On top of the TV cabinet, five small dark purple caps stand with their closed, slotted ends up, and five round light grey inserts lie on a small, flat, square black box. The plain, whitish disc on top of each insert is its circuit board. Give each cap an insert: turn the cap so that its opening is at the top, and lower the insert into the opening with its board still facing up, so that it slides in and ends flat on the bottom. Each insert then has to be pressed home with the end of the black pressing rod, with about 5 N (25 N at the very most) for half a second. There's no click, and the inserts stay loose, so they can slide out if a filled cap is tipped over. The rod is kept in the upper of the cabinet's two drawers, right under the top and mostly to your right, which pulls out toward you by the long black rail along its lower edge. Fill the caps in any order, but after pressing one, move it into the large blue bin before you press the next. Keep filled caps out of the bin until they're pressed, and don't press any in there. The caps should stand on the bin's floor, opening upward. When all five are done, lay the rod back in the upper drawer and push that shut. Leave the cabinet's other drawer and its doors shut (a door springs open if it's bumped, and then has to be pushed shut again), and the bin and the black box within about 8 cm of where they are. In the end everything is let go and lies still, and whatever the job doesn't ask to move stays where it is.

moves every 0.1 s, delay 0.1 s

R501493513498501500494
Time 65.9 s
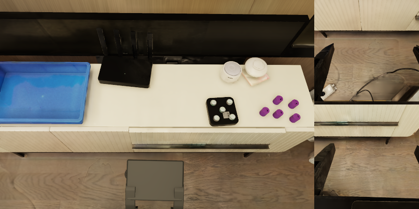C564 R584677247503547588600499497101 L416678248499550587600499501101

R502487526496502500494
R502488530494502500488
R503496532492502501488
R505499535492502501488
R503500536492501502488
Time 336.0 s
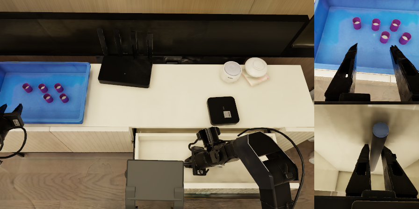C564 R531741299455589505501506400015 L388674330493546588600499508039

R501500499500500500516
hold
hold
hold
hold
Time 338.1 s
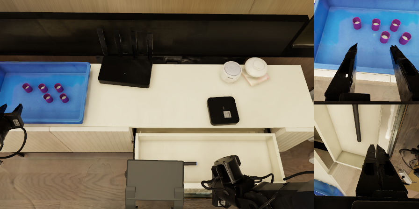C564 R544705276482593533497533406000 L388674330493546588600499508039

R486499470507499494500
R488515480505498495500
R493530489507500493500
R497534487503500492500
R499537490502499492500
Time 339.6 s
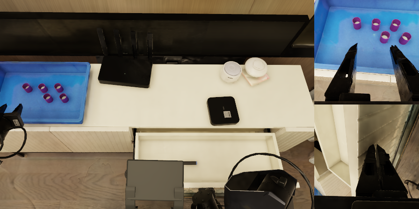C564 R540721273498580561505561421000 L388674330493546588600499508039

R500494541510505502500
R500494549511506503500
R500493553511506503500
R500492554511506503500
R501492553511505503500
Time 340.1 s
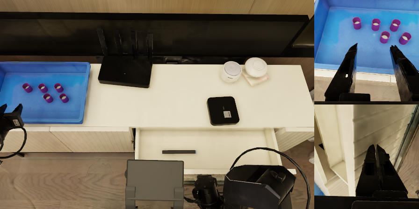C564 R540723285499575566506566425000 L388674330493546588600499508039

R501492552510505503500
R501492552510505503500
R501492552510504503500
R502492552510504503500
R502492551510504502500
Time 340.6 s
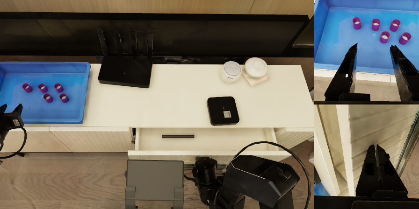C564 R540723302499571571504571430000 L388674330493546588600499508039

R502492550510503502500
R502492538508503502500
R502492534508503502500
R502492532507503502500
R502491533507502502500
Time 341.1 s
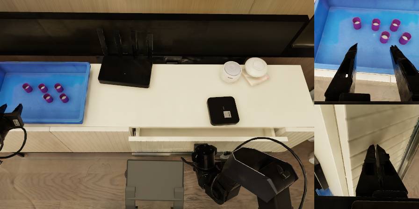C564 R540724314500567575503575434000 L388674330493546588600499508039

R503491526507502502500
R503490522506502502500
R503490520505503502500
R503489522506503501500
R503488523506502502500
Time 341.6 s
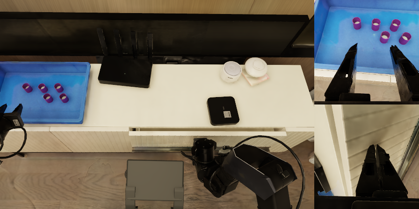C564 R539724319499566575503575434000 L388674330493546588600499508039

R503488523506502502500
R503487523506502502500
R503487523506503502500
R503486524506503502500
R503485524507503502500
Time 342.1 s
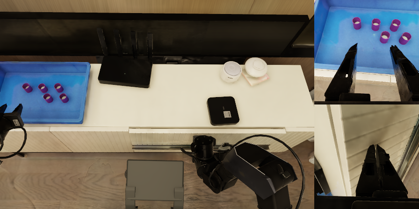C564 R539725321499567574504574433000 L388674330493546588600499508039

R504484523508503502500
R504484522508503503500
R504483522508503503500
R504483522508503503500
R504483523508503503500
R504483522508503503500
R504483522509504503500
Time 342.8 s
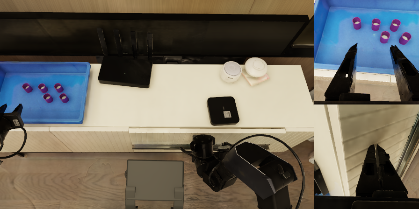C564 R539725321499568574505573432000 L388674330493546588600499508039

R504484508509504503500
R504485494509504503500
R504482481506503502540
R501486468500500500540
R498476462496499500540
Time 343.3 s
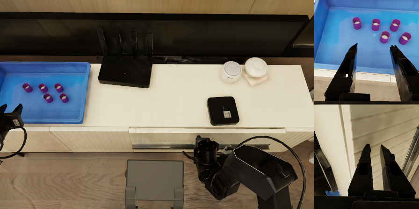C564 R541721318501562579501579438021 L388674330493546588600499508039

R498463463494500501530
R497451466495499502516
R497446468496499502506
R498462482
R498478496501500503500
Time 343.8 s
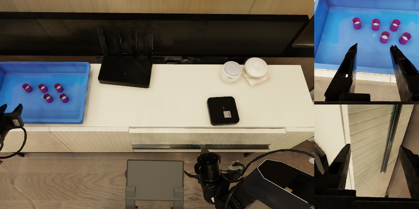C564 R541707300501571571502571429059 L388674330493546588600499508039

R500492501
hold
hold
hold
R499509510502500500460
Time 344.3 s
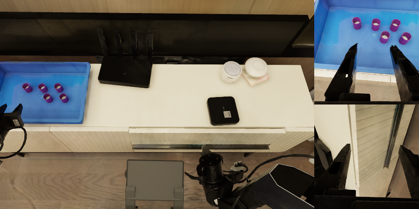C564 R541704299500571571501571429060 L388674330493546588600499508039

R499520520504500500460
R501530524504500499460
R502535522503500498474
R502535522503500498488
R501535523503500498500
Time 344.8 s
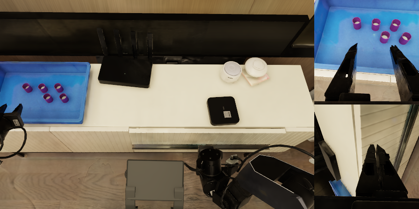C564 R540711309499564577499577436000 L388674330493546588600499508039

R502530521502500498500
R502526519502500499500
R501515516
R501509514
R500503513
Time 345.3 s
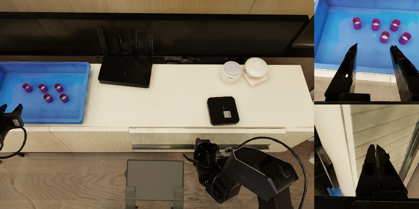C564 R540720318499561579499579439000 L388674330493546588600499508039

R501501514
R501500514
R501500514
R501498516
R502495519503501500500
